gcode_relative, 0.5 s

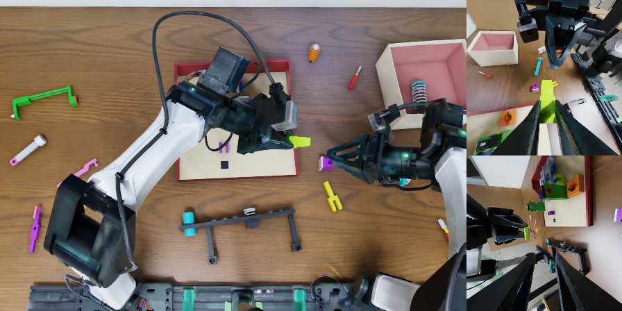R 259 -172 197, 22 84 -50, -12 -48 -87, 31. L 294 -80 202, -16 -85 -50, -99 12 11, 21. Camera 24 27 900, 32 0 -95, 0 -100 0

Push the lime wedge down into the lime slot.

T1 G91 G1 X0.0 Y0.0 Z0.0 A0.0 B0.0 C0.0 S30.1
T2 G91 G1 X-21.9 Y-1.3 Z-17.5 A-10.6 B-3.1 C-4.3 S0.0
